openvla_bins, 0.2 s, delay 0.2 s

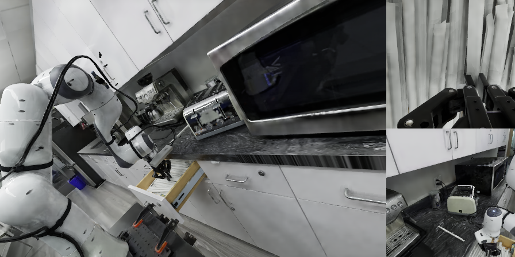R -131 275 1052, 51 79 35, -55 61 -57, 9. Camera 371, -53 -79 -32

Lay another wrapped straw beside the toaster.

111 100 117 127 128 129 25
